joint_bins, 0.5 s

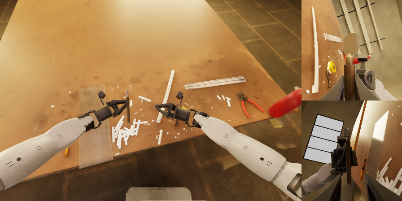R joints -18 -36 54 87 -100 -22 30, 514 27 164, 31 95 3, 28 -6 -96, 33. L joints 21 58 -60 -89 115 12 38, 537 183 172, 53 -85 -1, -26 -17 95, 14. Torso joints -177. Base. Head 0 58. Camera 159 63 810, 52 0 -85, 0 -100 0

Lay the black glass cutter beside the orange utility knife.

124 101 121 139 130 108 109 122 120 158 140 109 126 132 92 0 128 128 128 128 128 128
